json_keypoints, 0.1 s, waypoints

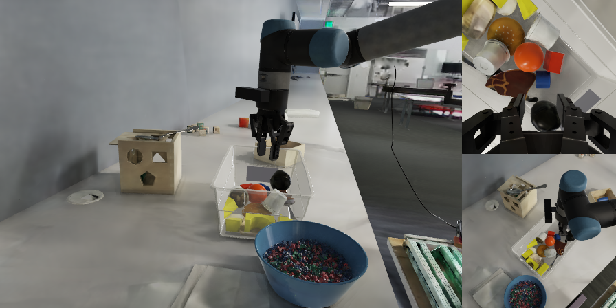R 537 -146 132, 0 0 -100, 78 -62 0, 37. Camera 441 615 350, 23 -93 -29, -97 -26 5
{"arm": {"points": [537.5, -146.0, 251.7, 515.2, -127.9, 131.8, 559.6, -163.4, 131.7]}}

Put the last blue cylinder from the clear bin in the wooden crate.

{"arm": {"points": [541.7, -147.4, 197.3, 518.9, -129.1, 77.4, 563.9, -165.0, 77.2]}}
